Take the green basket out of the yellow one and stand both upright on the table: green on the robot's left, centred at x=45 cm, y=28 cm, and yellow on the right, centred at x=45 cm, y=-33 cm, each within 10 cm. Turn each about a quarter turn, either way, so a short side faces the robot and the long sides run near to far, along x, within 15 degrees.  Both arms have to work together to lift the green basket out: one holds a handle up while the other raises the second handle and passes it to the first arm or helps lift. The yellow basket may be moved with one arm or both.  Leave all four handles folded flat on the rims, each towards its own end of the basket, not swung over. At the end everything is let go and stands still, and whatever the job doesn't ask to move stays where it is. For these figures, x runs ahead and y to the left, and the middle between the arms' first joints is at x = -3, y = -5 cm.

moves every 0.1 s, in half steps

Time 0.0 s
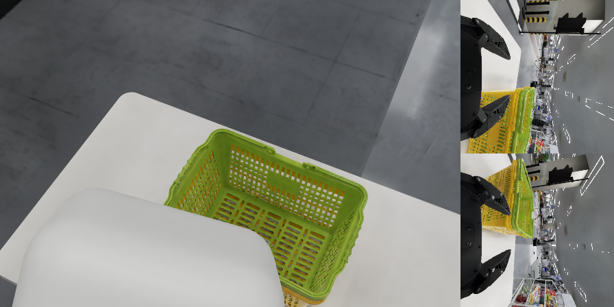C556 R544717316522506597597504477093e509670184 L451723355534502594594491466093e383670252

R500486500495500503495 L500484500494502499495
R501474502491500508495 L501466502488504501495
R506450505484500516484e541466450 L505444507480510502485
R510440508479498522486e562462445 L505430511470514502486
R510426522475494524475 L512424524464516501475
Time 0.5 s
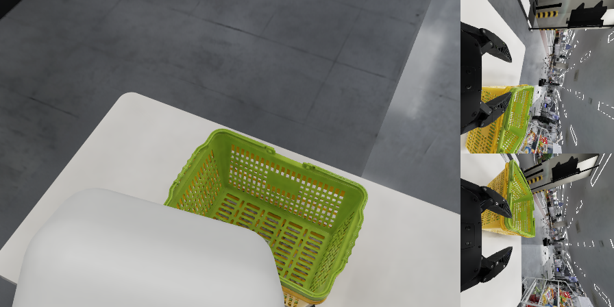C556 R545710317520525595596515476078e516666178 L452712358540520590591484463078e369659256

R520434530471498528480 L521430534460520501480
R535440539471498528472e571542539 L530444547460522501472
R540450548472498527479e585576587 L536456555461522503480
R546462556473496524478 L538474561461520503478
R548474559474500525486 L542476571464520501486
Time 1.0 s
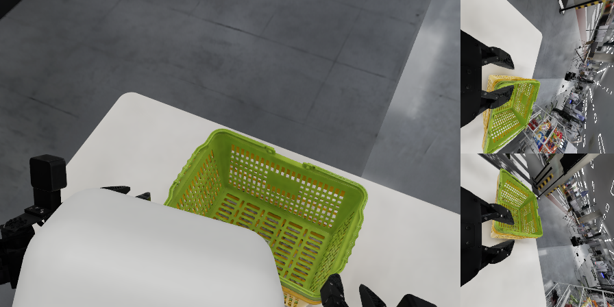C556 R550704326505557582589534471043e529678195 L460705370553554566585467458043e355644283

R550490562472502527492e537576730 L543492572464518501492
R546500566472500529500e579532698 L541500574465518502500
R535510558473500528500e602500634 L537504560470516502500
R524520549472498527500e615480581 L531502552474514501500
R512522535478498520500e596476541 L526502533483510500500
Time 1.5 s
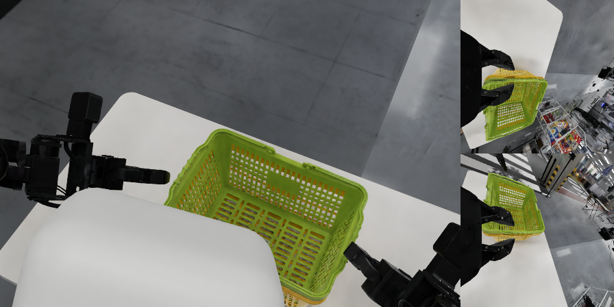C556 R557706337491574567580545461038e546684229 L468710381559572537580455460038e360640312

R504522519485498513500 L519492531492506498500
R497514507493498507500 L514492513496504498500
R499506503e513494498 L508492509
Re508496494 L504496502
hold
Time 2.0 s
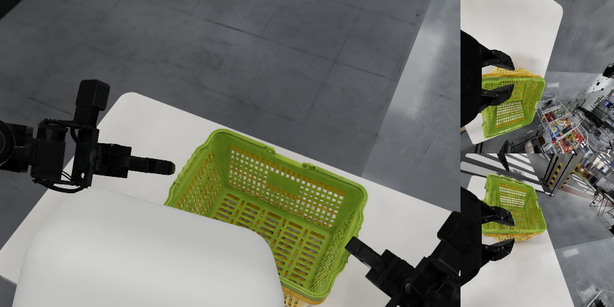C556 R557708339487576563578547459038e553682230 L470709383561572534578453459038e364642315

hold
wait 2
R501510512500500500491 L512508506500500500491
R502520523500500500491 L525516512500498500491
R497530531500498500493e519492504 L536526517499498498493
R494536533e528488498 L541530520
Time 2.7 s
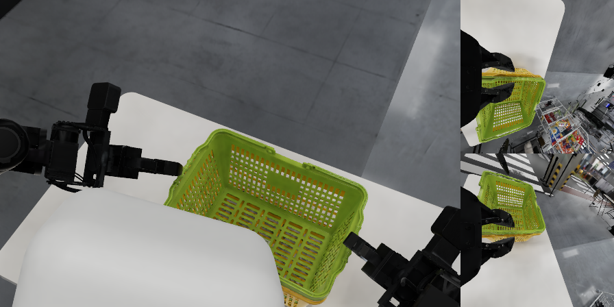C556 R558712344487576564578547460030e554681232 L474714386560573533579453460030e368648316

R496536522 L533526519
R491528518 L526516513
R496514512500500500480e518492497 L515508507502500499480
R497506507500500500480e523490491 L508504504500500500480
R500504500499500498485 L502500503500500500485
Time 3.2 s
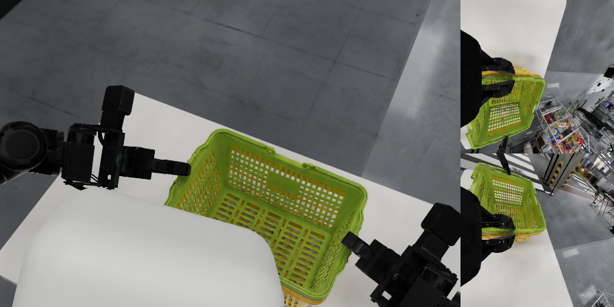C556 R557717348487576563579547460013e558680231 L478717388560572534579453460013e373654318

R498500501498500501494 L501498502500500500494
hold
hold
hold
hold
L501486502
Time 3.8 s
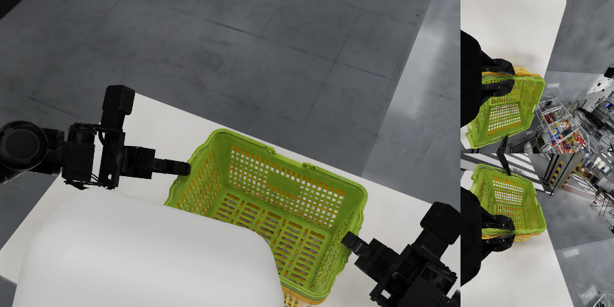C556 R556717348486576563579547460012e558680231 L478717388560573533579453460011e373654318

L503472501502500499500
R511502495 L521448495502500496509
R519502489 L538434488503498493509
R534500482 L569432477502498492507
R545500476 L588436469500498490500
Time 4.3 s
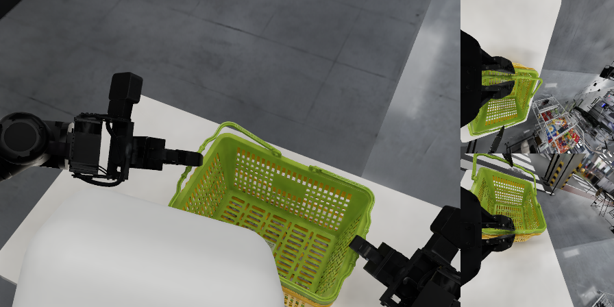C556 R561717345486577563579547460012e561678230 L487704385561571536579452462019e376655320

R552502474e536480471 L604442460500500490500
R552502474e537476469 L605450459502502492500
R552502474 L609450454500502490500
R551502475 L606452453502500492500
R549502476 L605456452502500492500
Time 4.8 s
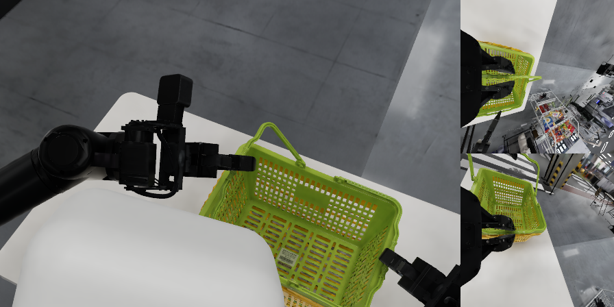C556 R573717339486576563579547460012e568673224 L512693375564567537577448462019e392666322

R547502477 L606456449500500490500
R535502483e524480479 L592464453500500493500
R524502488e521482481 L578472458500502493500
R510488493502500503500 L552482474501500494481
R501474497504500509500 L531492486501500497481
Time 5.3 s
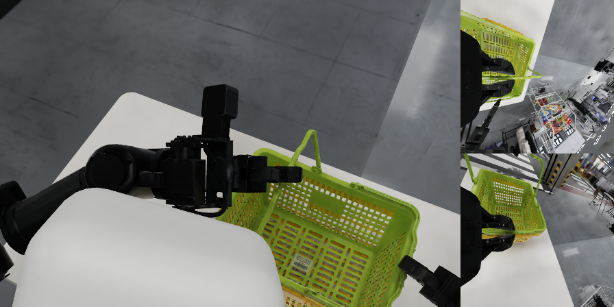C556 R579715336485576564578549460012e573669221 L530687366567564538574445462011e408672322

R488444508507500517509 L514496493499500498488
R476424519510498525509 L507498495499500498493
R457414537513498530507e519486514 L505498497499500498493
R446416545514498531500e511492519 L503498498499500498493
R423426546514496531500 L503498498
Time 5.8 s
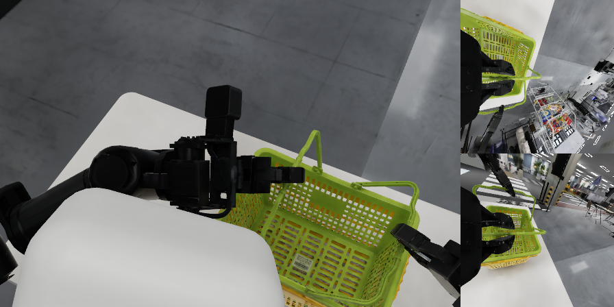C556 R569695343466562571563570468019e576667224 L530687366567564538575445463008e409673322

R415434549514498531500 L503498498
R418450542511498526500 L503498498
R427464536510496522500
R450478522507498514481
R469488514504498509481
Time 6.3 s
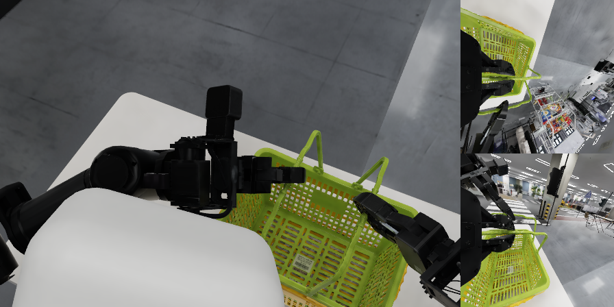C556 R553686352455549575549584475010e570672229 L531687366567564538574444463008e409673322

R483494507502498506488
R491496504502500503493
R494496502501500502493
R496498501501500502493e505496497
R496498501
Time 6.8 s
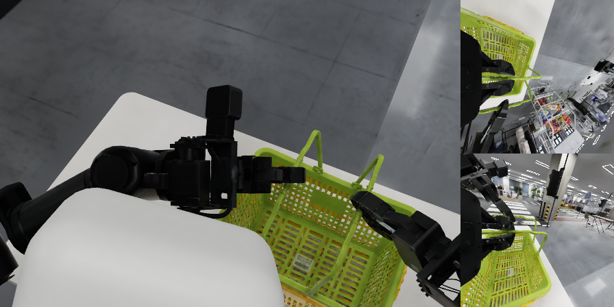C556 R552686353454548575547585475008e570672229 L531687366567564538574444463008e409673322

R496498501
R497498499
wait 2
R497482499 L500484500
R497464499 L500466500
R499426503 L499426503
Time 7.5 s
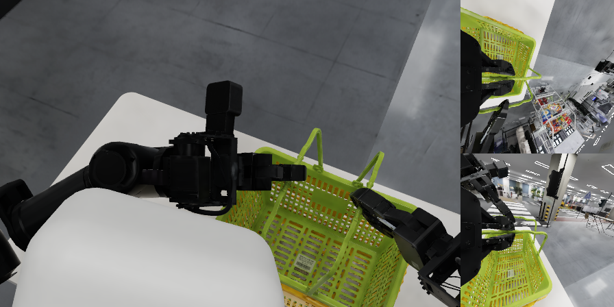C556 R551681352453548575547585475008e572671230 L530682365567565537575444464008e411671324

R499398503 L501396504
R501374504 L500370507
R499366506 L498360508
R494362509 L495352511e522424575
R490360510e547442540 L492352513e513408579
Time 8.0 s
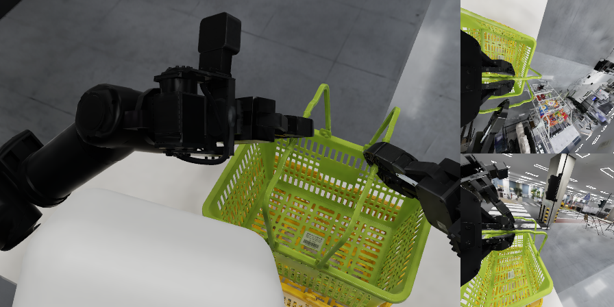C556 R549649353453548574546585475008e581662236 L529651365567565536574443464008e418661336

R487390509e536452534 L486384515507500500493
R488424508 L486416515
R493466505 L489460512e485458525
R499486503 L494484509e487478514
L496500508
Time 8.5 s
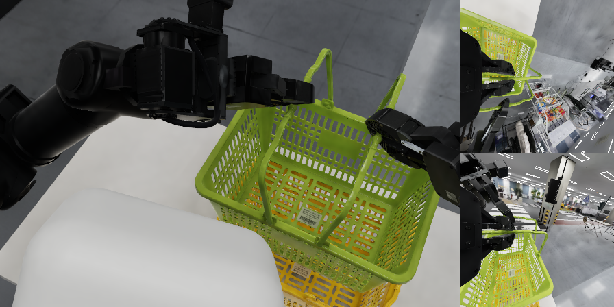C556 R547636354453547575547585476008e585656241 L528637366568563537574444462008e418650344

L496500508
L496500508
L496500508
L496500505
L496500505
L498502504
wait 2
R483494507 L482494510
R466490514 L465488517
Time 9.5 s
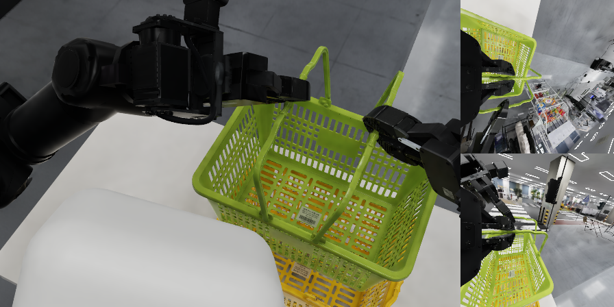C556 R545635355454547575547585476008e584656243 L525636368567564538574444462008e414648344

R438488526 L439488528e417462506
R417490535 L417490535e388450500
R391492543e477502562 L393494545
R380496549e473498570 L382498550
R376500549499496498493 L374504550e367444451
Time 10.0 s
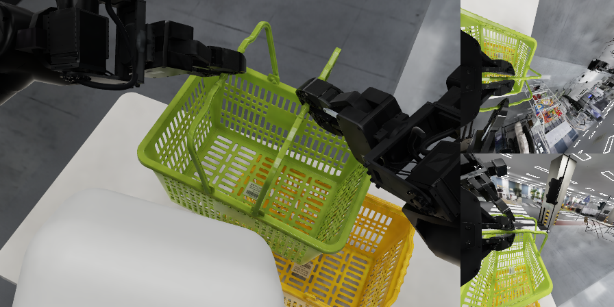C556 R525633365454547575547585475008e579658255 L505634377568563538573444462008e391640342

R376498549 L374508550e374436441
R374498550 L373508552499496503493
R374502550500496500493 L373510552
R376502549e451478573 L373510552
R377502551e456466570 L373512552495496503493
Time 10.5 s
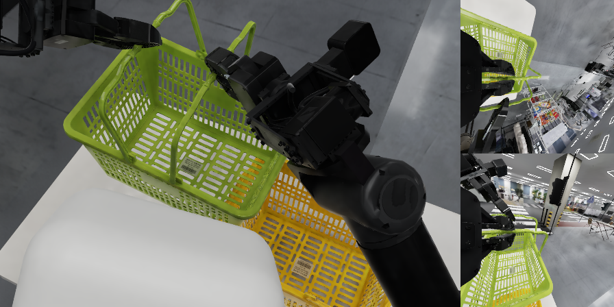C556 R490633380452547574547585476008e563656277 L470632392568562539573444462008e363622325

R377510551 L374522550495496503493
R380520551 L379536550495496503493
R392548548499498498493 L395560546
R403570543e459486528 L406572540
R430606529e483500507 L434600528
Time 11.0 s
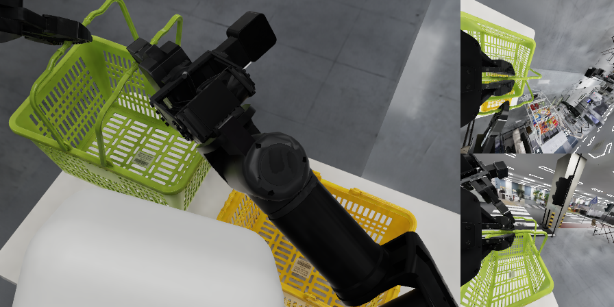C556 R462643392451546574547585477008e549653288 L441645404565564540576446463008e363631321

R455624519 L458616517
R478636508 L485630506e525586476
R494640502 L499632498e522578468
R498626497 L504620492
R499616496e505520479 L506608491
